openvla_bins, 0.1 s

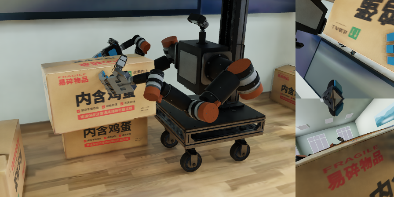R -236 -309 1914, 44 18 -88, 47 -88 5, 142, tips -101 -34 150, -171 -210 119, -143 -230 115, -112 -247 115. L -144 -174 1539, 28 -65 71, -47 55 69, 141, tips -104 36 147, -154 201 130, -123 215 130, -94 233 128. Camera 1111, 0 -94 -34

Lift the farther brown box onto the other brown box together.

128 127 130 128 128 128 255 128 128 128 128 128 128 128 128 128 128 128 128 127 128 130 128 128 128 254 128 128 128 128 128 128 128 128 128 128 128 128
